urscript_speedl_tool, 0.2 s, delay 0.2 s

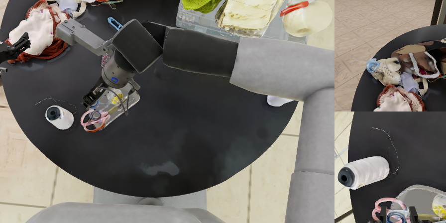R -144 738 178, -44 88 -18, 60 44 67, 30. L -334 687 314, 12 56 82, 99 1 -15, 70. Camera 841, 4 98 20, 100 -4 0

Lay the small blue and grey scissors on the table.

speedl(in_tool([-0.058, 0.061, -0.109, -0.26, -0.25, -0.53]), a=5) # right
rq_move(255) # right
speedl(in_tool([0.000, 0.000, 0.000, 0.00, 0.00, 0.00]), a=5) # left
rq_move(0) # left
